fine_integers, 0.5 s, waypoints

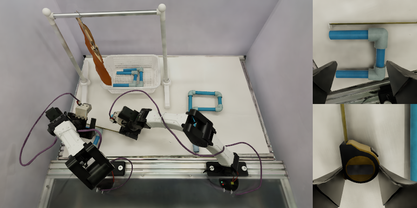R 191 175 22, 12 42 -90, 96 -27 0, 54. L 170 413 91, 47 -13 -87, -25 -97 2, 86. Camera -164 49 967, 49 0 -87, 0 -100 0
19113,17471,2175,-22491,-17081,-5144,5430,17040,41331,9109,29435,-3650,7660,8581

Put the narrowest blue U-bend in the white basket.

19037,17295,3507,-22377,-17286,-5095,3011,14604,37597,5083,29464,-3663,7670,5180
